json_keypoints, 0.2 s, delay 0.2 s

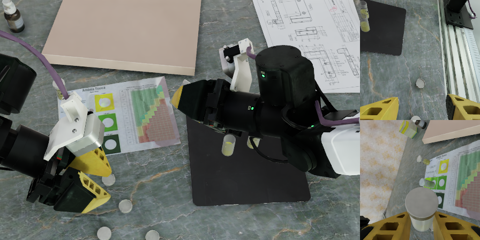R 300 -7 135, 42 83 -37, 28 -50 -82, 19. L 162 104 137, -13 -83 -55, -96 -3 27, 43. Camera -112 2 711, 55 -1 -83, 0 -100 1
{"right": {"points": [249.6, -106.8, 179.4, 294.6, 2.6, 151.4, 305.7, -17.3, 119.2]}, "left": {"points": [177.1, 203.2, 202.5, 131.3, 103.0, 145.2, 192.1, 105.0, 128.0]}}

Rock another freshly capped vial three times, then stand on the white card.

{"right": {"points": [250.4, -106.9, 180.3, 293.4, -2.8, 137.8, 310.8, -12.5, 136.3]}, "left": {"points": [156.8, 210.6, 166.2, 118.5, 118.1, 92.9, 181.3, 117.0, 88.6]}}
